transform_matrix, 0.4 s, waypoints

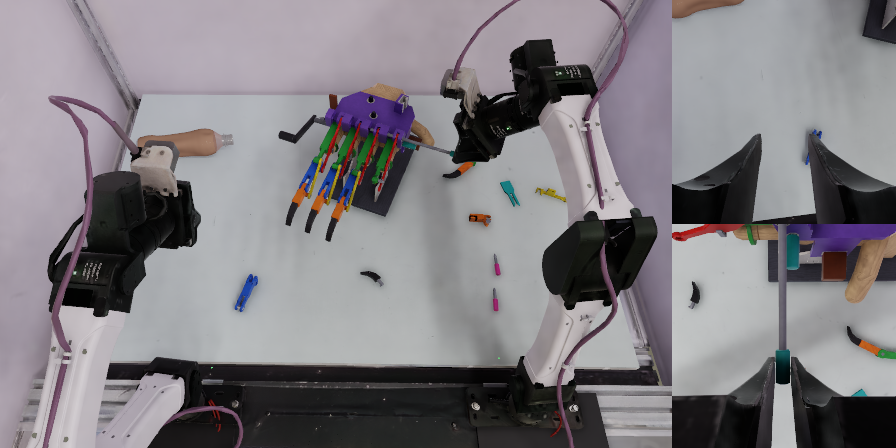R 401 -186 242, 23 66 -72, 93 -36 -4, 11. L 244 283 276, 84 -11 -54, -11 -99 2, 36. Camera -174 18 958, 51 2 -86, 2 -100 -1
right matrix: 0.285 0.931 0.228 0.401 0.661 -0.363 0.656 -0.186 0.694 -0.037 -0.719 0.242; gripper: 0.011
left matrix: 0.538 -0.112 0.836 0.244 -0.041 -0.993 -0.107 0.283 0.842 0.023 -0.539 0.276; gripper: 0.036

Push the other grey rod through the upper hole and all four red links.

right matrix: 0.274 0.932 0.237 0.411 0.663 -0.362 0.655 -0.168 0.697 -0.022 -0.717 0.243; gripper: 0.009
left matrix: 0.539 -0.112 0.835 0.244 -0.041 -0.993 -0.107 0.283 0.842 0.023 -0.540 0.276
